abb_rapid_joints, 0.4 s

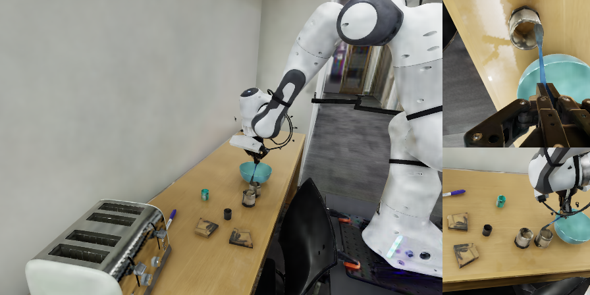R joints 15 22 -35 -131 -18 151 98, 494 -240 166, -5 -34 -94, 98 -20 2, 7. Camera 240 706 607, 39 -85 -37, -90 -43 2
MoveAbsJ [15.0,22.3,-35.3,-131.3,-18.2,151.4,98.5], vmax, fine, tool0;
g_MoveTo 6.9;

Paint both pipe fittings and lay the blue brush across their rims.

MoveAbsJ [14.7,22.4,-34.0,-129.3,-17.3,143.8,94.4], vmax, fine, tool0;
g_MoveTo 0.4;
